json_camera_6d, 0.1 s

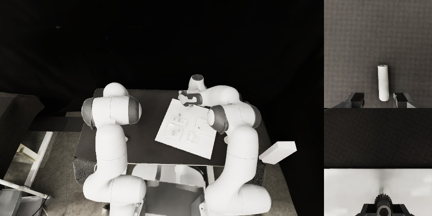R 215 -27 1354, -1 57 82, 94 29 -19, 15. L -255 55 1308, 0 57 82, 67 -60 43, 33. Camera 1152, 1 -57 -82
{"right": {"position": [0.215, -0.027, 1.354], "rotation": [0.346, -0.767, 0.541, 0.938, 0.290, -0.189], "gripper": 0.015}, "left": {"position": [-0.255, 0.055, 1.308], "rotation": [-0.738, -0.554, 0.385, 0.674, -0.603, 0.426], "gripper": 0.033}}

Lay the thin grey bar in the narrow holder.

{"right": {"position": [0.215, -0.029, 1.351], "rotation": [0.341, -0.770, 0.540, 0.940, 0.285, -0.186], "gripper": 0.000}, "left": {"position": [-0.256, 0.051, 1.321], "rotation": [-0.765, -0.532, 0.363, 0.644, -0.628, 0.437], "gripper": 0.033}}
